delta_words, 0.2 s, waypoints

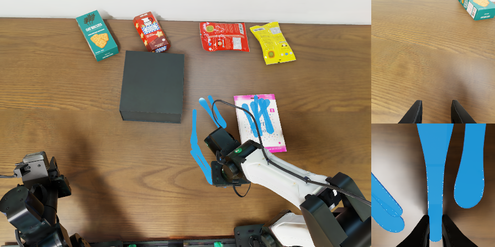R 179 911 163, 0 100 0, 100 0 6, 11. L -287 783 173, -20 46 86, 97 -1 23, 25. Camera 924, 6 94 34, 100 -7 0

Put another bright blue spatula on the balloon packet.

R up 8 away 2 tipnear 1 tipright 1 close 11 L down 1 tipaway 0 open 1
